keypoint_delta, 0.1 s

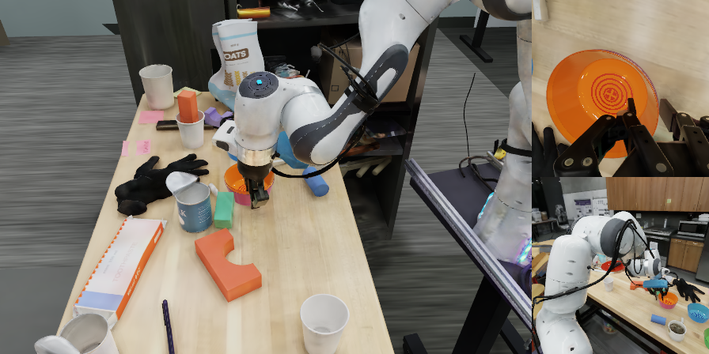R -34 688 804, -5 97 23, 31 24 -92, 36. Camera 716, 0 61 79, 100 1 0

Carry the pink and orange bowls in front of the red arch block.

R500499499508508467486492533
